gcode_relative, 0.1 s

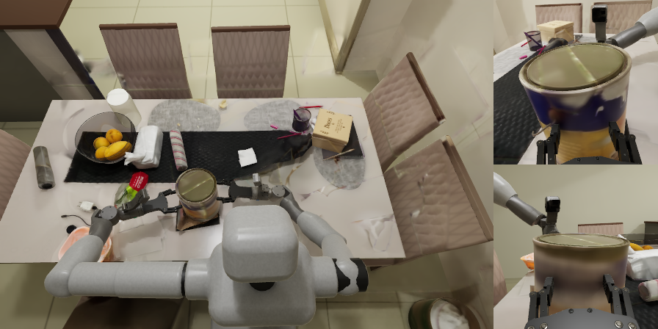R 374 140 155, -3 96 27, 100 3 -1, 64. L 343 314 147, 34 -92 -21, -94 -34 -1, 64. Camera -87 35 1220, 48 -1 -88, -2 -100 0

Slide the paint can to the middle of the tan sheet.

T1 G91 G1 X-0.9 Y0.1 Z0.2 A0.1 B-0.1 C0.1 S60.8
T2 G91 G1 X-1.0 Y0.2 Z0.0 A0.0 B0.0 C0.0 S61.5
